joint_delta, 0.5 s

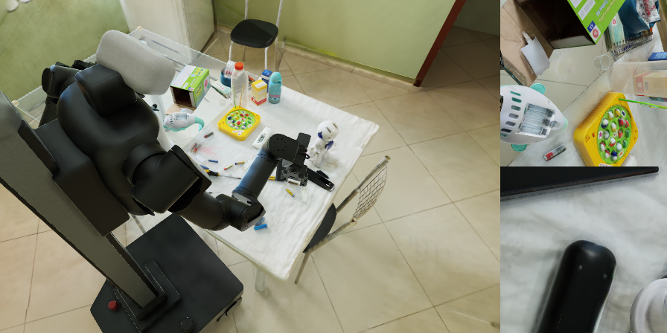R joints -27 -6 16 -85 54 78 70, 512 -219 17, 28 14 -95, 46 -89 0, 51. L joints 33 8 61 -139 1 45 -78, 260 453 209, 74 -31 -60, -37 -93 2, 18. Camera -128 -625 1090, 42 44 -80, 73 -68 1

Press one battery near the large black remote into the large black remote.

R502490508500454503463501 L500500500500500500500499
